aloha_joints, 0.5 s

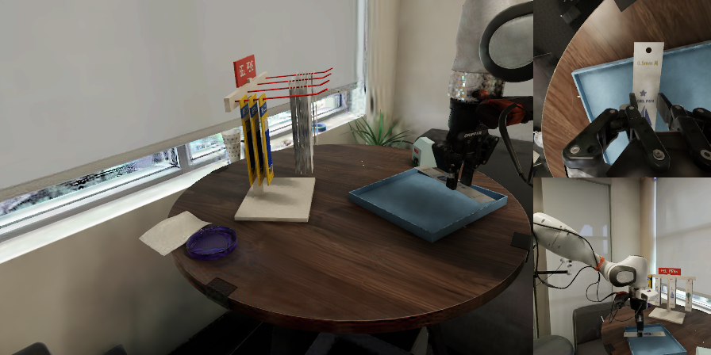R joints -2 -8 -8 -131 -2 125 20, 498 -83 66, 3 0 -100, 47 88 1, 32. Camera 302 626 386, 67 -63 -39, -71 -70 -9
[-0.032, -0.135, -0.131, -2.278, -0.027, 2.182, 0.352, 0.37]

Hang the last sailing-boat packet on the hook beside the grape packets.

[-0.084, -0.131, -0.076, -2.256, -0.021, 2.135, 1.249, 0.00]
